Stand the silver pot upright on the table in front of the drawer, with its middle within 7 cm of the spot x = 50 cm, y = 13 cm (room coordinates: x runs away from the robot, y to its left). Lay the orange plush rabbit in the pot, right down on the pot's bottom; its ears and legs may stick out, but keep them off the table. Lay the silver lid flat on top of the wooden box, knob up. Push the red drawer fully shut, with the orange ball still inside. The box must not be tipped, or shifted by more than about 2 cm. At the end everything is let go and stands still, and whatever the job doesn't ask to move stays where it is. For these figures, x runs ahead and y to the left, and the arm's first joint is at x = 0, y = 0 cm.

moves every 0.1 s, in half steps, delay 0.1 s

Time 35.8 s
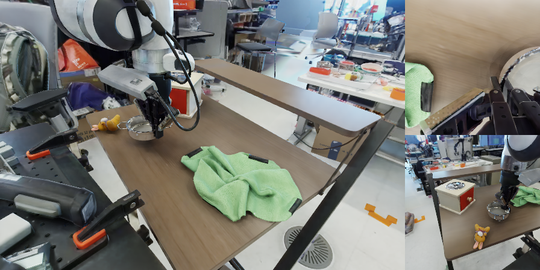C532 R473581376498600501419498559008e430427318

R479508486
R488510490
R492512493
R495512496
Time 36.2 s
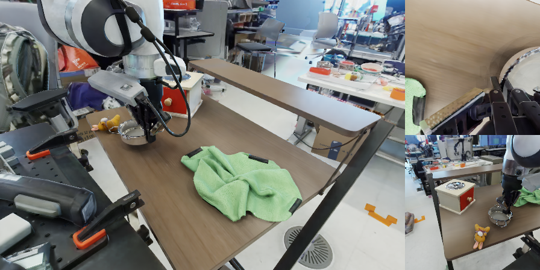C532 R469583374498600501419498558008e430427319

R496514499
R500516500
R500518500
R502520501
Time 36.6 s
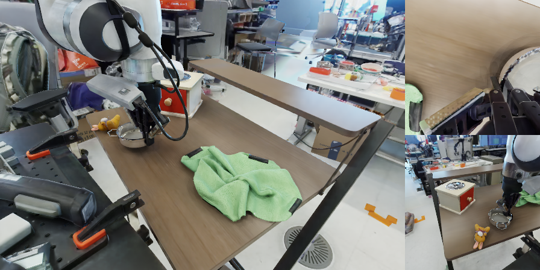C532 R468585374498600501419498558008e430428320

R504514501
R506510502
R508504502
R508502502
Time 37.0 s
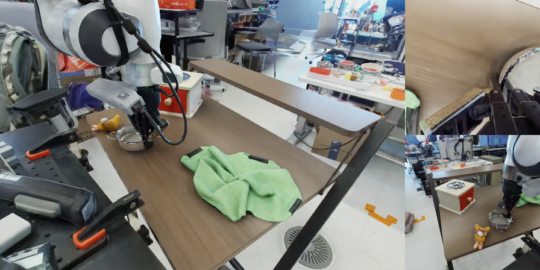C532 R468587373498600501419497558008e431429320

R508502502
R508502502
R508502502
R508502502
R506504502
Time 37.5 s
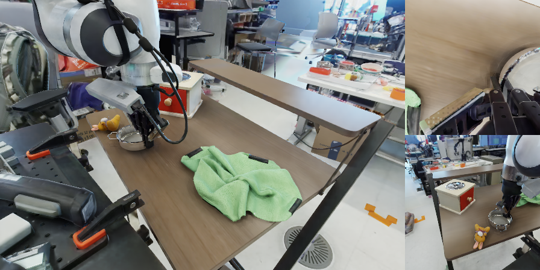C532 R468587373499600501419499559008e430429321

R504504501
R502504501
R501504498
R499504498
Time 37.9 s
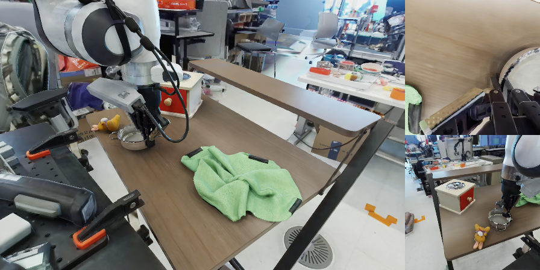C532 R469587374500600501419500559008e430429321

R499504498
R499504498
R499504498500500500526
R499504498500500500526
R499482498500500500525
R499454502500500500515
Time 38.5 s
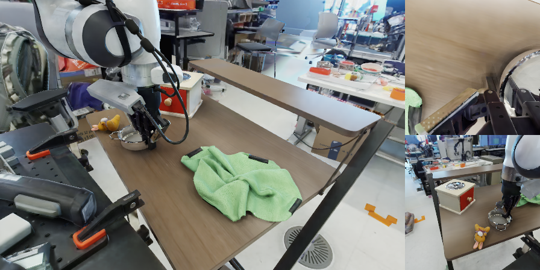C532 R469588373500600500419500559023e430429321

R493426504500510500510
R488400505500522500500
R470390510500534500507
R452390513499542502500
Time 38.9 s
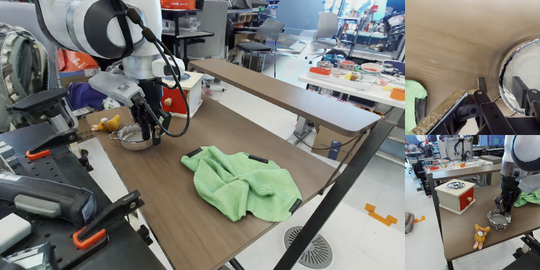C532 R470582375501600500423500564038e428427320

R423410519501548502509
R405426524501550504505
R419448514501538504500
R417458513501538504500
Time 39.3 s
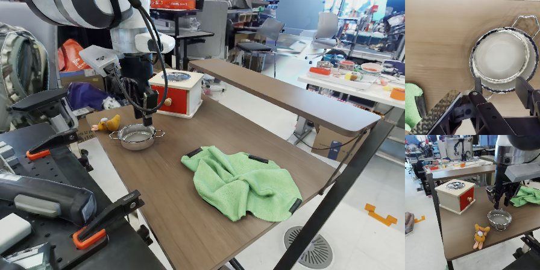C532 R463572381502600500439501579047e420421318

R418462516501540504500
R429466508501534504500
R420470516501538504509
R415472519501542504509
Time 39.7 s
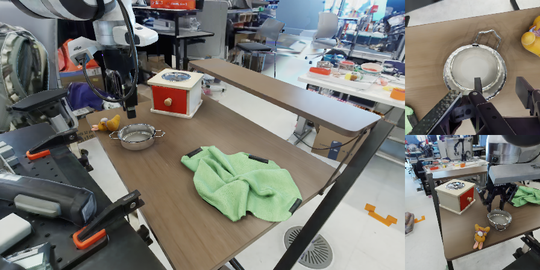C532 R453570387502600500454501589048e415419320

R433474509501534504507
R425482514501536504500
R422490517501542504505
R437490509499534504505
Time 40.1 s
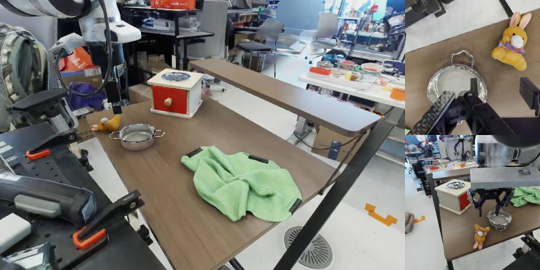C532 R444570392502600501471500596056e410419322

R436510511499534504507
R440528512501536504500
R457526506501528504500
R471538508501518504500
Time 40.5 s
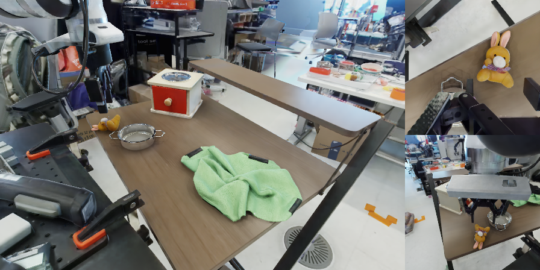C532 R435572394502600499487501599064e406420325

R483542508503510503500
R491538510503506503500
R493538508
R491532508
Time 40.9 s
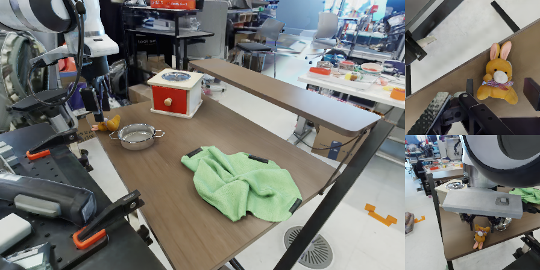C532 R433579394501600499492501600064e406423329

R491526510
R491516510
R491512510
R489510509505502504500
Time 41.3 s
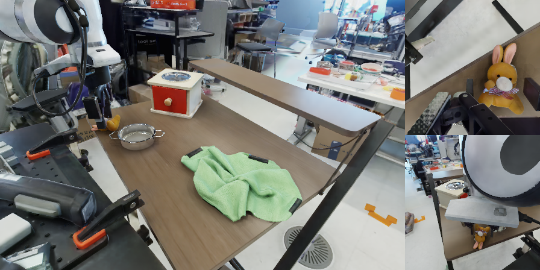C532 R433584394502600498492502600064e407427333

R490510507505502504500
R488512507503502503500
R488512507503502505500
R489506509505502504500
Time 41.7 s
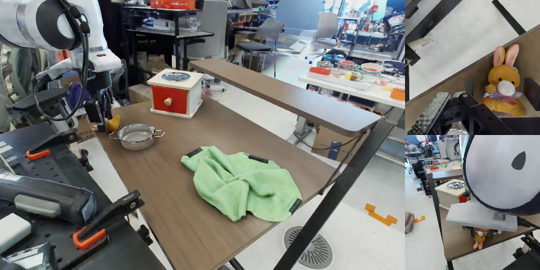C532 R433587394502600498492502600064e407429334

R489500509505502504500
R487494509505504504500
R488492507505504506500
R487490509505504506500
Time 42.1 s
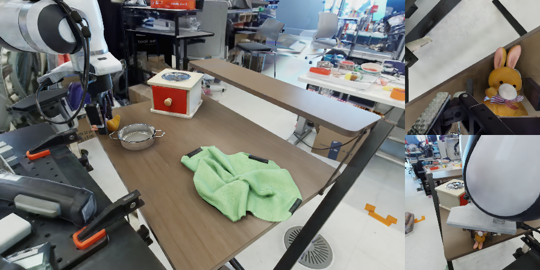C532 R434588395502600499492502600064e407430335

R488490507505502506500
R490490505
R496490501
R501490498
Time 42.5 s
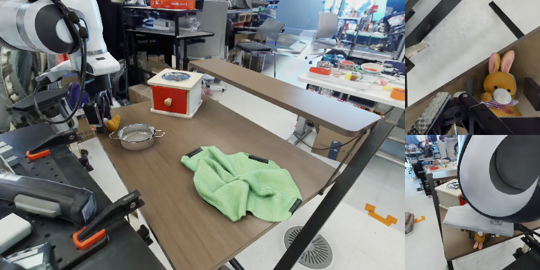C532 R432588396500600500494500600064e407430335

R503490497
R501492496
R497494495
R495496494
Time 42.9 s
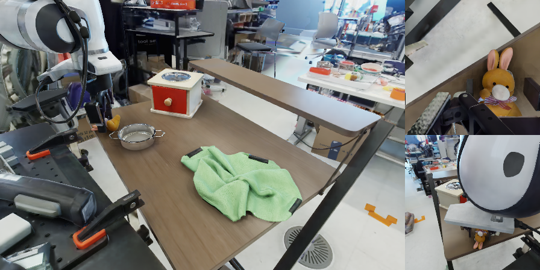C532 R433587396500600501493499600064e408430335

R494498492
R496498493
R498498493
R499498496
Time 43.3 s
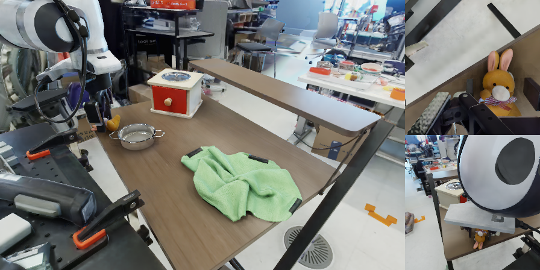C532 R432587396500600501493499600064e408429334

hold
hold
hold
hold
R500502500498500499460
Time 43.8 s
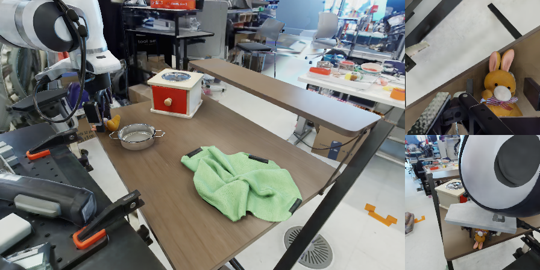C532 R432587396499600501493499600064e408429334

R500502500498500499460
R500502500498500499460
R500502500498500499460
R502502501499500498460
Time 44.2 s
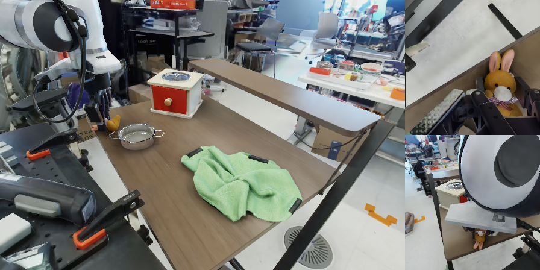C532 R432587395499600501493499600038e408429334

R502502501499500498466
R502502501501500498468
R502502501500502500469
R502480501501500498469
